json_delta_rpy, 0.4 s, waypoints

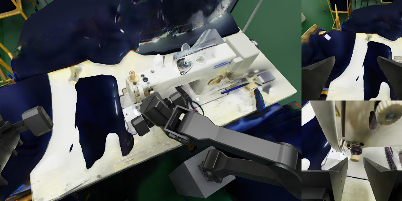R 278 -136 128, 72 -3 -69, 7 -99 12, 31. L 348 230 280, 76 0 -65, 0 -100 0, 86. Camera 45 -3 718, 40 -21 -89, -47 -88 0

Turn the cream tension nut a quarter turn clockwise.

{"right": {"position": {"x": 0.5, "y": 2.7, "z": -0.3}, "rotation": {"roll": -0.2, "pitch": -0.1, "yaw": 0.9}, "grip": 0.11}, "left": {"position": {"x": -0.2, "y": 0.0, "z": 0.3}}}
